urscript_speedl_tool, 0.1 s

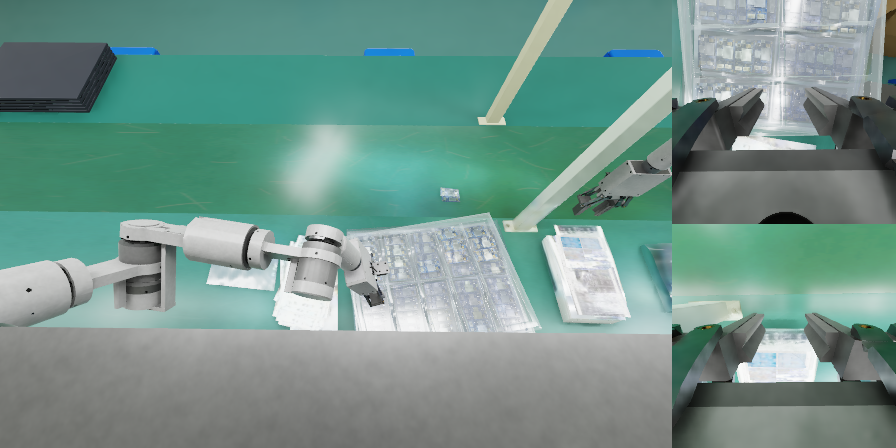R 718 806 453, -1 100 1, 100 1 -3, 45. L 94 770 227, 34 94 6, 17 0 -99, 46. Base. Camera 915, -1 89 46, 100 1 0

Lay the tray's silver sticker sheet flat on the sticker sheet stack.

speedl(in_tool([-0.001, -0.004, 0.012, 0.00, 0.00, 0.00]), a=5) # right
rq_move(98) # right
speedl(in_tool([-0.002, -0.007, 0.007, 0.00, 0.00, 0.00]), a=5) # left
rq_move(98) # left
set_base([0.000, 0.000, 0.00])
